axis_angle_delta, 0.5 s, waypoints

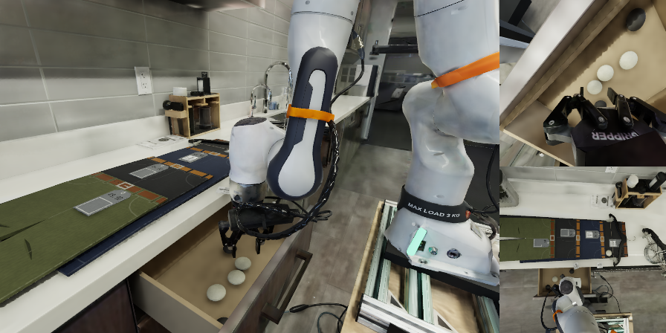R 355 227 79, 0 0 -100, 67 74 0, 60. Camera 80 649 523, 50 -78 -37, -83 -55 3

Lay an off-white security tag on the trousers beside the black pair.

position: 0.6 -0.1 -0.5; rotation: 0.00 0.00 -1.00 11.6; gripper: 6.0
